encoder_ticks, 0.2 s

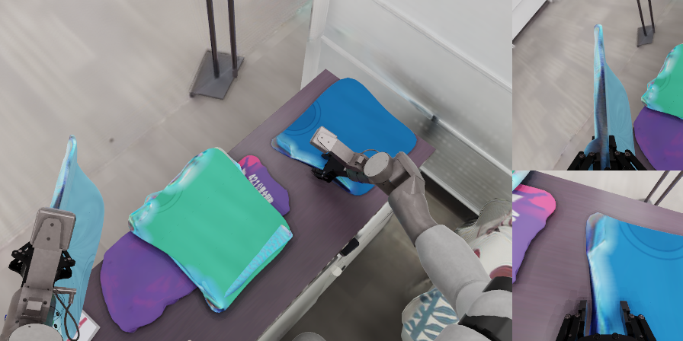R joints -2 26 18 -71 -11 23 33, 451 -494 22, 66 -2 -75, 17 -97 17, 40. L joints -52 40 39 -110 -19 68 -27, 562 114 424, 72 -38 -58, -67 -62 -42, 10. Camera 142 58 1195, 32 -32 -89, -71 -71 0
2021,2345,2251,1243,1919,2307,2428,40,1453,2499,2492,796,1836,2818,1736,10

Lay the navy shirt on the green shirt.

2028,2345,2245,1258,1917,2297,2428,0,1453,2499,2492,796,1836,2818,1736,0
